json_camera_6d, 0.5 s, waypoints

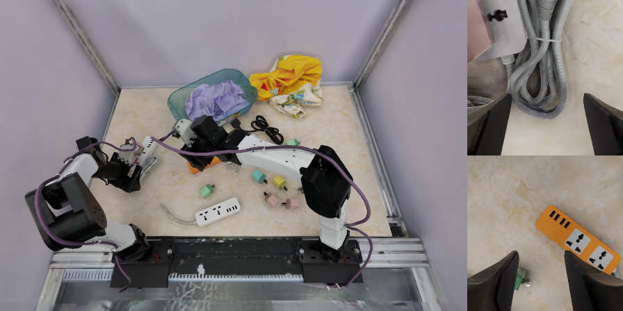R -129 8 824, -65 8 76, 42 -79 44, 51. L -387 99 898, 28 15 95, 86 40 -32, 76. Camera 857, -3 -49 -87
{"right": {"position": [-0.129, 0.008, 0.824], "rotation": [-0.636, -0.605, -0.479, 0.423, -0.792, 0.440], "gripper": 0.051}, "left": {"position": [-0.387, 0.099, 0.898], "rotation": [0.427, -0.904, 0.018, 0.860, 0.400, -0.318], "gripper": 0.076}}

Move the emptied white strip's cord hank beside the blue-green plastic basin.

{"right": {"position": [-0.129, 0.009, 0.824], "rotation": [-0.638, -0.606, -0.476, 0.423, -0.792, 0.440], "gripper": 0.051}, "left": {"position": [-0.391, 0.099, 0.916], "rotation": [0.450, -0.892, -0.025, 0.850, 0.437, -0.293], "gripper": 0.029}}
